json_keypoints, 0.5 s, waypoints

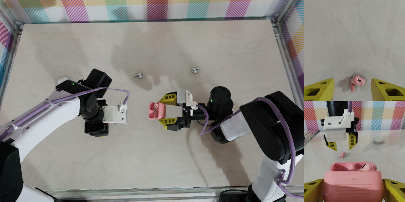R 286 -37 105, 8 99 -7, 100 -8 -1, 60. L 266 160 57, 3 -10 -99, -100 -6 -3, 39. Camera -6 2 812, 42 -1 -91, -3 -100 -1
{"right": {"points": [276.8, -156.7, 113.1, 246.3, -34.2, 104.8, 326.2, -40.6, 104.3]}, "left": {"points": [262.4, 171.6, 176.7, 236.5, 157.8, 56.6, 295.8, 161.3, 58.2]}}

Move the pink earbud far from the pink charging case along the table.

{"right": {"points": [275.6, -156.5, 114.3, 266.6, -35.5, 105.6, 306.1, -39.1, 105.3]}, "left": {"points": [255.8, 187.8, 177.7, 225.7, 186.1, 57.8, 284.9, 191.4, 57.6]}}
